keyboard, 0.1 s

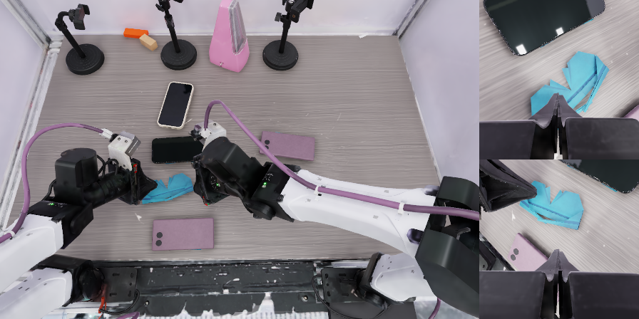R -86 617 187, -65 67 35, 73 43 53, 0. L -207 672 214, 53 63 57, 85 -32 -42, 0. Camera 709, 1 92 38, 100 -1 0

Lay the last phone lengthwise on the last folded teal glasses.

R> d2 r1 s1 L> r2 w1
